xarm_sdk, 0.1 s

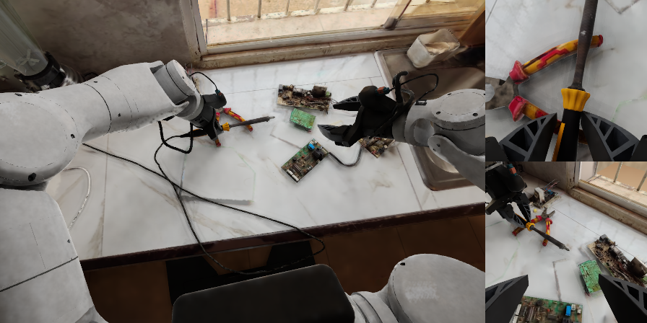R 383 -263 192, 59 50 -64, 65 -76 0, 69. L 503 0 32, 9 -36 -93, -97 -24 0, 34. Camera 97 6 733, 37 -7 -92, -19 -98 0
right.set_servo_cartesian([382.7, -262.8, 192.3, -179.8, -50.3, 40.1])
right.set_gripper_position(654)
left.set_servo_cartesian([502.6, 0.2, 31.8, 179.9, -22.0, -76.0])
left.set_gripper_position(325)

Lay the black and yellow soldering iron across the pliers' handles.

right.set_gripper_position(661)
left.set_gripper_position(336)
